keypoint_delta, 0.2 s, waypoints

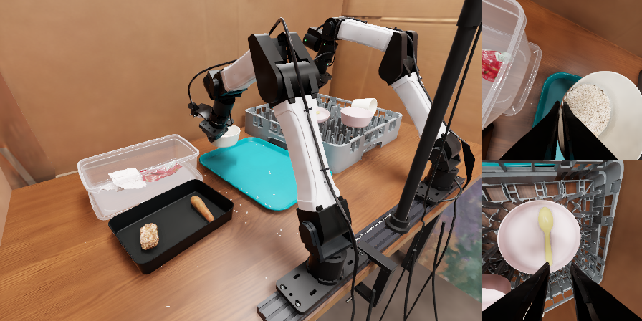R 276 269 1024, -19 94 28, -47 -33 81, 28. L -102 365 780, -30 86 42, 58 -18 79, 6. Camera 475, 0 50 87, 100 1 0

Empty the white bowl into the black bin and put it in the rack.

R499506502504502492499500500 L500503500497502495504500505
